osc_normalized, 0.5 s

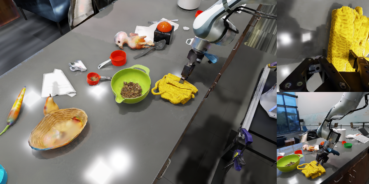R 439 192 27, 4 58 -81, 2 81 58, 49. Camera 292 832 743, 33 -51 -80, -84 -55 0

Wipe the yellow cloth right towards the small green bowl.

[0.001, 0.002, 0.003, 0.002, 0.008, 0.005, 1.00]
